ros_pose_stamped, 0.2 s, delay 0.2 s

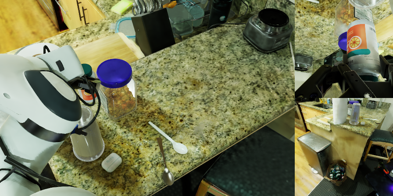R 687 120 282, 65 -32 -69, 45 89 1, 51. Camera 173 2 839, 62 -5 -78, -5 -100 2
pose: {position: {x: 0.6865, y: 0.1200, z: 0.2821}, orientation: {x: 0.213, y: 0.894, z: -0.088, w: 0.385}}
gripper: {position: 0.0512}

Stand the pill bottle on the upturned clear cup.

pose: {position: {x: 0.6465, y: 0.1440, z: 0.2750}, orientation: {x: 0.221, y: 0.896, z: -0.091, w: 0.375}}
gripper: {position: 0.0105}
